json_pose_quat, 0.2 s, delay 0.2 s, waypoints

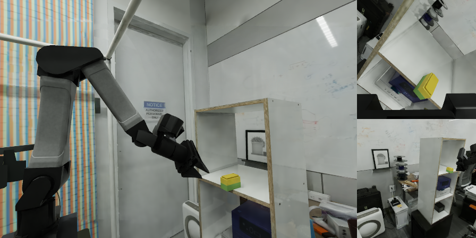R 420 -91 65, 88 4 -47, 36 -69 62, 31. Camera 67 -453 236, 58 81 4, 81 -58 -4
{"arm": {"position": [0.420, -0.091, 0.065], "rotation": [0.187, 0.786, 0.344, 0.479], "gripper": 0.031}}

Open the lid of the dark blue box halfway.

{"arm": {"position": [0.425, -0.111, -0.013], "rotation": [0.222, 0.738, 0.457, 0.443], "gripper": 0.026}}
